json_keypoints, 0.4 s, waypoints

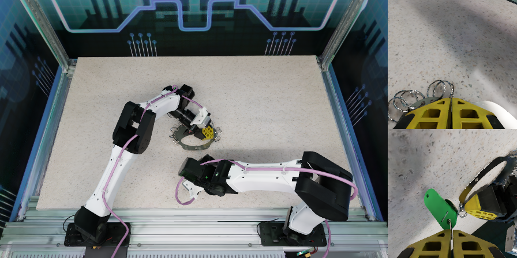R 218 -48 78, 66 2 -75, 54 67 50, 3. L 354 -59 17, -47 -78 -43, -86 51 1, 3. Camera -159 -2 953, 50 1 -86, 0 -100 -1
{"right": {"points": [138.1, -51.4, 167.6, 211.2, -56.2, 71.9, 223.8, -40.7, 83.6]}, "left": {"points": [410.0, 33.9, 68.0, 344.3, -53.3, 17.0, 363.7, -64.9, 16.9]}}

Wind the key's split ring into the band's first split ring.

{"right": {"points": [138.4, -50.8, 169.5, 214.3, -55.0, 76.1, 225.1, -41.7, 86.4]}, "left": {"points": [410.0, 33.8, 68.1, 345.4, -54.1, 17.2, 362.6, -64.4, 17.1]}}
